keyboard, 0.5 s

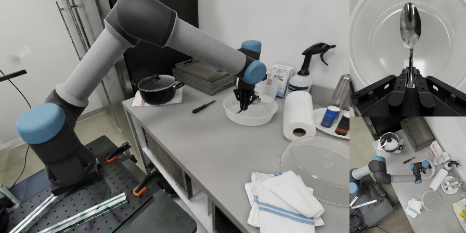R 289 479 738, 0 100 0, 55 0 -84, 9. Camera 545, -7 56 83, 99 12 0

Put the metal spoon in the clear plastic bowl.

> f23 s1 x9
